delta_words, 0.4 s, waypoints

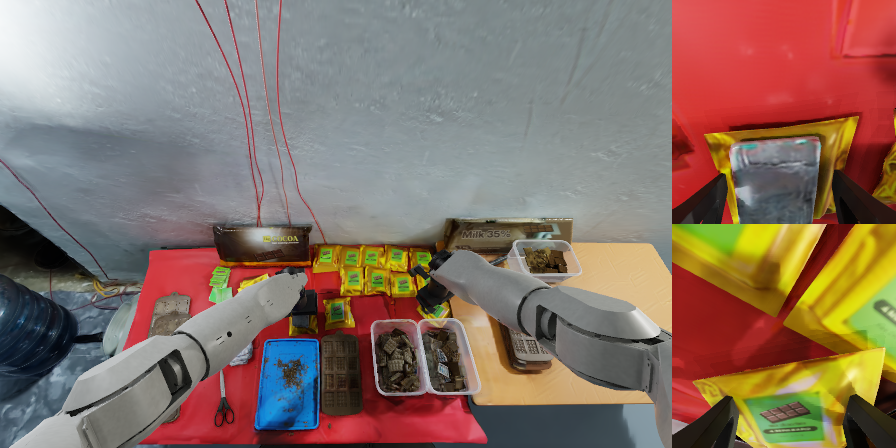R 326 998 371, 6 98 -17, 82 5 57, 60. L -83 987 343, 7 100 0, 100 -7 4, 65. Base. Camera 1018, 2 83 56, 100 -2 0

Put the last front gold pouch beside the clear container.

R left 1 down 3 near 2 tipaway 0 close 19 L right 3 up 2 away 3 tipaway 0 open 2 B500500500
